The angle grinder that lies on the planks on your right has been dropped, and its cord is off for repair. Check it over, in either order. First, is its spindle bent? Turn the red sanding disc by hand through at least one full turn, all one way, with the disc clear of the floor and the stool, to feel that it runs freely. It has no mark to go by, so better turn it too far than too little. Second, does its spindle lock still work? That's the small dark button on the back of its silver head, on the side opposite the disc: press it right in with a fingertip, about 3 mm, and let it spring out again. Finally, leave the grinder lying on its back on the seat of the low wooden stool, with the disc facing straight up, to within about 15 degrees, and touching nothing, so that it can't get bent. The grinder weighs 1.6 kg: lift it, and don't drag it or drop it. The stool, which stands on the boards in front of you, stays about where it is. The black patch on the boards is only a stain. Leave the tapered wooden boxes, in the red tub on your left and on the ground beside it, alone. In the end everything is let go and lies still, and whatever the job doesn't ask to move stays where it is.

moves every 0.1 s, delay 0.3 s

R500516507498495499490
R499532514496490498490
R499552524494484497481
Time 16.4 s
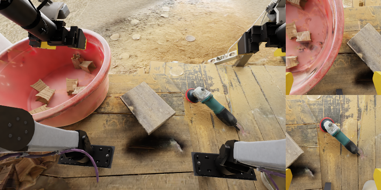C555 R585564334504590543600500490093 L432562345505588547600500491093

R499560532494479496486
R499563539495475496479
R498563542497473496485
R497562543498473496479
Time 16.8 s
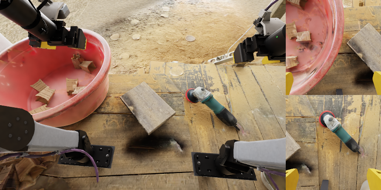C555 R585579336501594534600499500071 L432562345505588547600500491093

R496563542498472496486
R496564541498472496479
R496565540497472497485
R496566538496473497479
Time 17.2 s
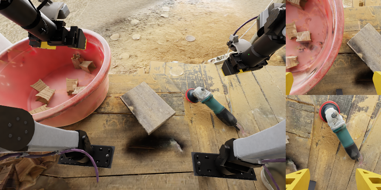C555 R585598345497597524598498521047 L432562345505588547600500491093

R496567537496473497486
R497560535497475497485
R498550536498476496491
R500535533500480496488
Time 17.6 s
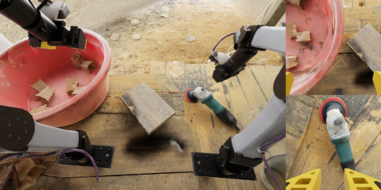C555 R584625356494599512588500548016 L432562345505588547600500491093

R501526529501483496494
R501514517501489497500
R501506510500493498500
R501501506500496499500
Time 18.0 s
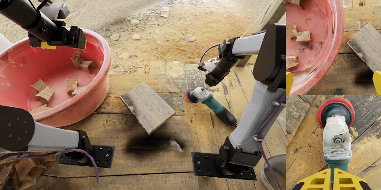C555 R583639364493599508578501563000 L432562345505588547600500491093

R500500505500497499500
R500501503
R500502502
R500502502
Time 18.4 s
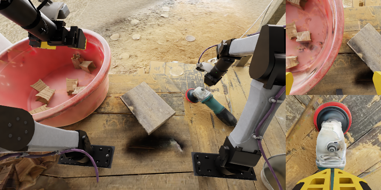C555 R584642367494599509574499568000 L432562345505588547600500491093

hold
hold
hold
R500500498
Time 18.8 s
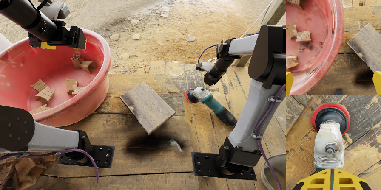C555 R584642368494599509573498569000 L432562345505588547600500491093

R500500498
R500500498
R499500498
R499500498
R499508498
R498515498
R498519499
R497520500
R498518501
R498516501
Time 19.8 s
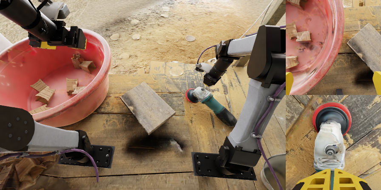C555 R584644367494600507572499569000 L432562345505588547600500491093

R499516499
R499516498
R498516497
R498515497
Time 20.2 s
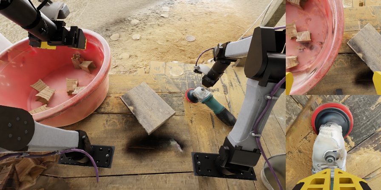C555 R583648368494600507572499570000 L432562345505588547600500491093

R498512497
R499510497
R499508497
R499508496
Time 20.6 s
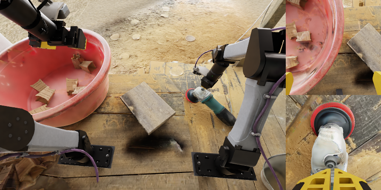C555 R583650368494600507571499570000 L432562345505588547600500491093

R499508496
R499508496
R499506497
R500503499
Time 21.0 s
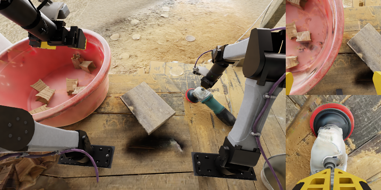C555 R583651369494600508571498570000 L432562345505588547600500491093

hold
hold
hold
hold
